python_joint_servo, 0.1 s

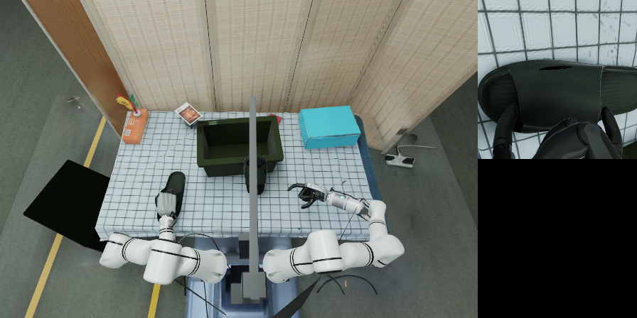R joints 5 -91 70 -52 -29 -74 -31, 273 -231 183, -30 90 32, 85 41 -34, 96, tips -30 71 139, -37 152 143, -34 80 86, -46 80 70, -60 81 55. L joints -13 -95 4 -95 -115 -95 -104, 301 364 57, 30 -3 -96, 95 -10 30, 97, tips 38 69 137, 47 155 140, 45 79 82, 56 80 65, 68 77 50. Camera -99 15 1277, 46 0 -89, -1 -100 -1
right.servo_j([0.087, -1.587, 1.226, -0.905, -0.505, -1.287, -0.535])
right.gripper.move(0.096)
right.move_thumb(-0.030, 0.071, 0.139)
right.move_index(-0.037, 0.152, 0.143)
right.move_middle(-0.034, 0.080, 0.086)
right.move_ring(-0.046, 0.080, 0.070)
right.move_little(-0.060, 0.081, 0.055)
left.servo_j([-0.231, -1.660, 0.077, -1.654, -2.009, -1.666, -1.814])
left.gripper.move(0.097)
left.move_thumb(0.038, 0.069, 0.137)
left.move_index(0.047, 0.155, 0.140)
left.move_middle(0.045, 0.079, 0.082)
left.move_ring(0.056, 0.080, 0.065)
left.move_little(0.068, 0.077, 0.050)

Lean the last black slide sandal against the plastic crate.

right.gripper.move(0.102)
right.move_thumb(-0.030, 0.072, 0.138)
left.servo_j([-0.232, -1.679, 0.068, -1.620, -2.013, -1.651, -1.826])
left.gripper.move(0.102)
left.move_thumb(0.038, 0.070, 0.137)
